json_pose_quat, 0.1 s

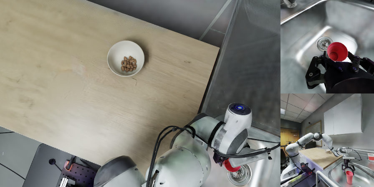R 397 -565 -76, -55 -38 -74, -57 82 0, 88. Camera 437 -127 869, 13 4 -99, 33 -95 0
{"arm": {"position": [0.397, -0.565, -0.076], "rotation": [0.344, 0.277, -0.891, 0.108], "gripper": 0.088}}

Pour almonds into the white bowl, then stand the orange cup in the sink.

{"arm": {"position": [0.402, -0.560, -0.044], "rotation": [0.345, 0.279, -0.890, 0.105]}}
